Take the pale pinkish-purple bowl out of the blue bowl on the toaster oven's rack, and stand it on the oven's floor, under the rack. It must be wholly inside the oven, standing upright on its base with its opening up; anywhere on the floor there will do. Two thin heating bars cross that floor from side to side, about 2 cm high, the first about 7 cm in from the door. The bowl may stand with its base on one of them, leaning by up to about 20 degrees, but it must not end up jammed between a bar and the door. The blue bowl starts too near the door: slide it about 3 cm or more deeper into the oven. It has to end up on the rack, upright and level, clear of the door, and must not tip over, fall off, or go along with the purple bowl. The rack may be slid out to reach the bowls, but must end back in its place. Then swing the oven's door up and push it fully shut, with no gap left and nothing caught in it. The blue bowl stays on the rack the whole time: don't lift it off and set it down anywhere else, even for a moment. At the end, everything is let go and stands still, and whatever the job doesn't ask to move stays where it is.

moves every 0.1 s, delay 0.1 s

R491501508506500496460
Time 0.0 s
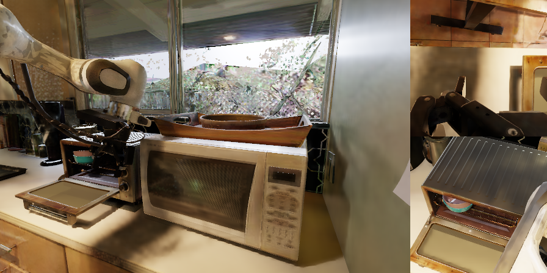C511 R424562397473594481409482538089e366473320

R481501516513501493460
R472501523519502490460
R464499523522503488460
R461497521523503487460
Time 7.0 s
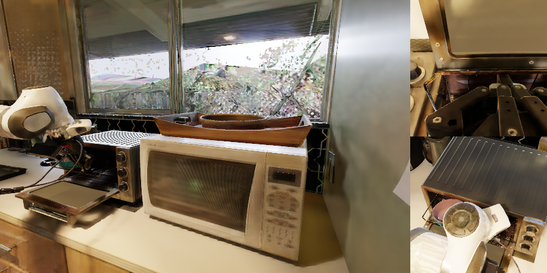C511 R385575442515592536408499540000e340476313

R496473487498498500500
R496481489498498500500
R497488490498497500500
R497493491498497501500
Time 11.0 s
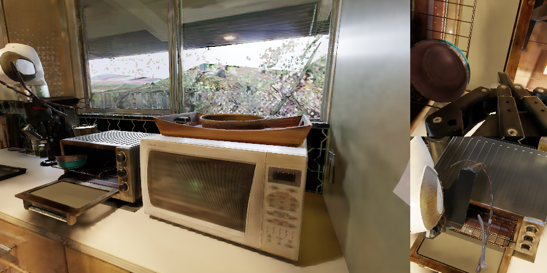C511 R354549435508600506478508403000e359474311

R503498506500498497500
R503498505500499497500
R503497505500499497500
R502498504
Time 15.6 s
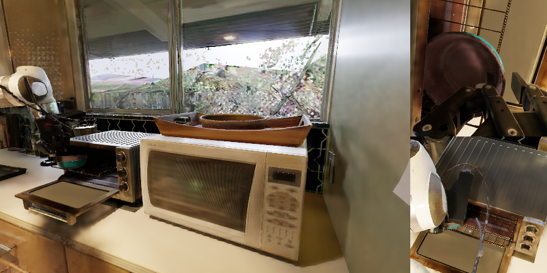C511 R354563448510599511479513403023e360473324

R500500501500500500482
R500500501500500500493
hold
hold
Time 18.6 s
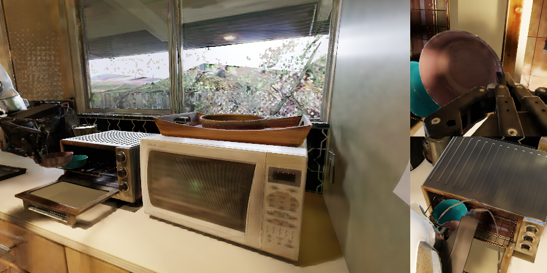C511 R358560417515595528466531411004e358483282

R496539489503501503496
R494542494502500503496
R494533495501500503496
R494529497
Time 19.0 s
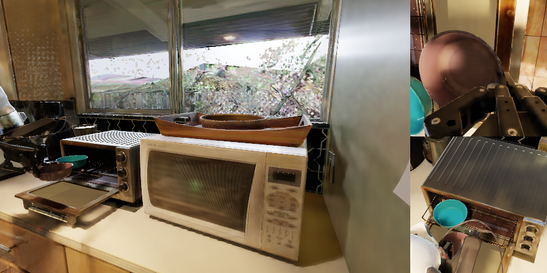C511 R358569415514594530465533412004e358485278

R494525499
R494523500
R495521500
R496518500
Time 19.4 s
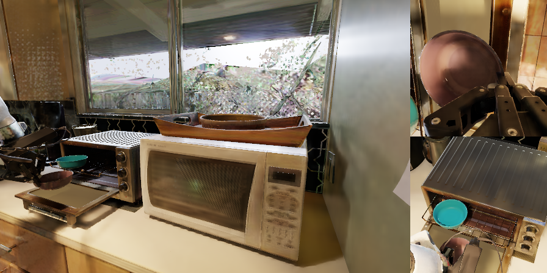C511 R358577414514594531465534412004e358484280

R496515500
R497513501
R497512501
R498512501
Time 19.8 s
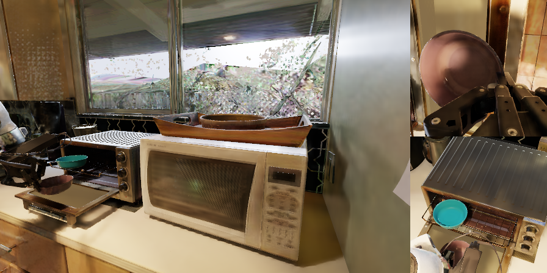C511 R357581414513594531465533412004e357483282

R498512500
R498509500
R498506500
R498503501
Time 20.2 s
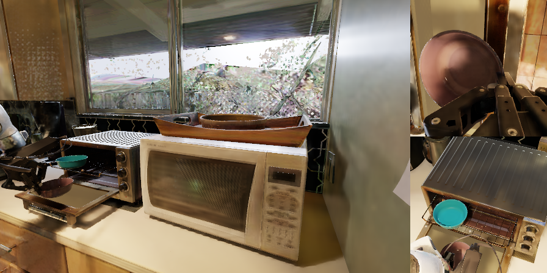C511 R357583414513594530465533412004e357482283

R498502501
R498501500
R498501500
hold
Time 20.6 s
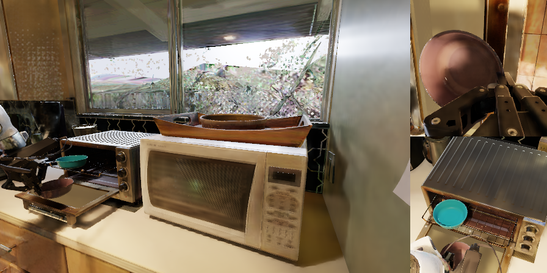C511 R357584414513594530464533413004e357482284

hold
hold
hold
hold
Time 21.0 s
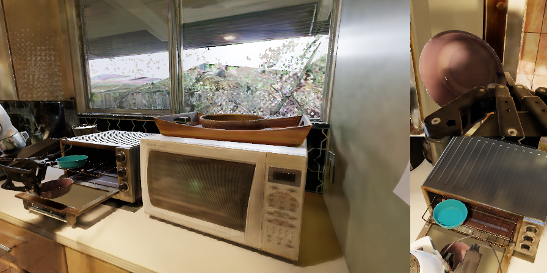C511 R357584414512595530464533413004e357481284

R506501514502500499496
R512501528503500498496
R516502535504500498496
R518503543504499497496
R519503548504498496496
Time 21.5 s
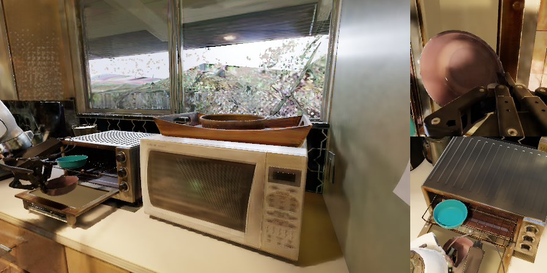C511 R359584420513593535463537415004e355479289

R518503547503498496496
R518503548503498496496
R517503550503499497496
R513502540502499497496
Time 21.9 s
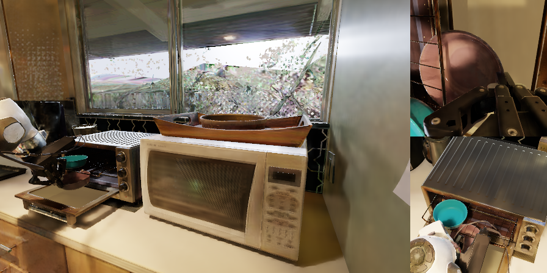C511 R365585433515590540465543417004e354475302

R512502538
R511501536
R512499537
R513499538
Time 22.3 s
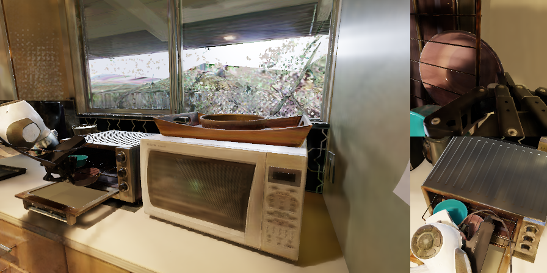C511 R369585442516590542466545417004e355474314

R513499539
R513500538
R510501530
R508502526
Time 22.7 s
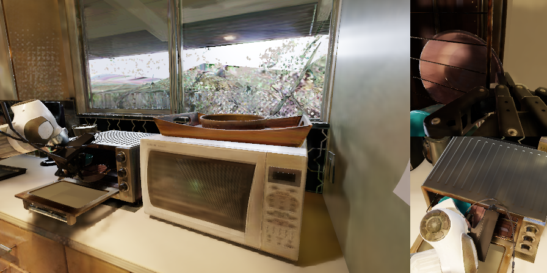C511 R372585451516590542465545417004e357473323

R507502523501500498496
R507501521
R506501517
R506502515503500498496
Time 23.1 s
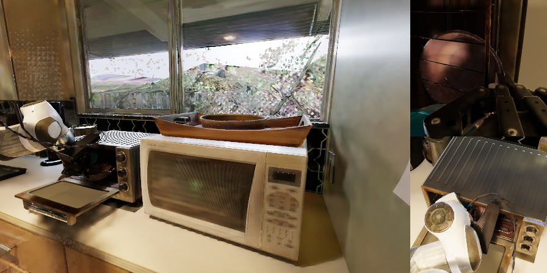C511 R374586457516589542466545418004e359473329

R505503514505500497496
R505505513506500496496
R505506511506500496496
R505506510507500497496
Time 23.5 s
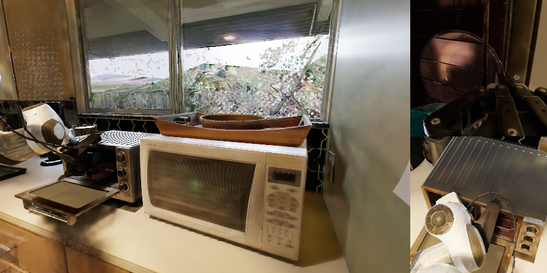C511 R375587460519587547467550420004e360474332

R505504508505500498496
R504503506503500498496
R503501504
R502500504
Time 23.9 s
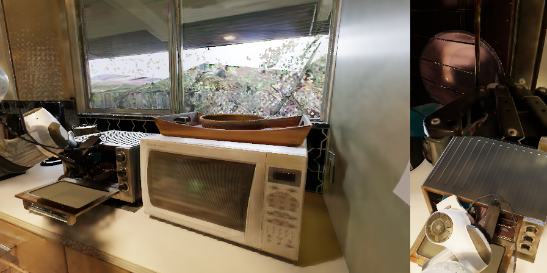C511 R376588462520584551468555423004e361474334

R502500504
R502500504
R502500503
R502500502
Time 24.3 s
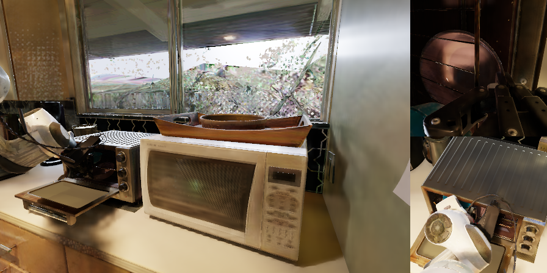C511 R376588462520583551468555423004e361474335

hold
hold
hold
R500501498499500500514
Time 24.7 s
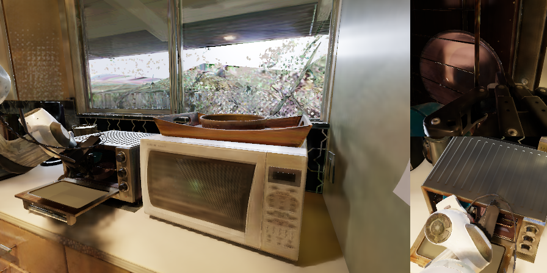C511 R376588462521583551468555423004e361474335

R499503496499500500511
R497493490500500500511
R494482484
R492478481500497492500
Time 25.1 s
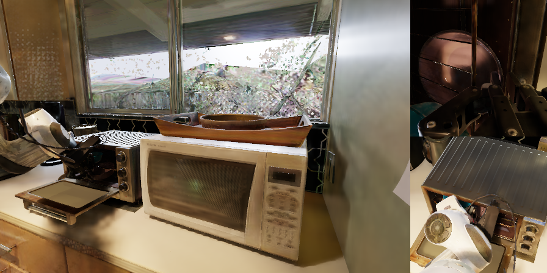C511 R376588462520583551468555423016e361474335

R491476476499493484500
R492481473498491477500
R494484472498492474500
R498488475499492473500
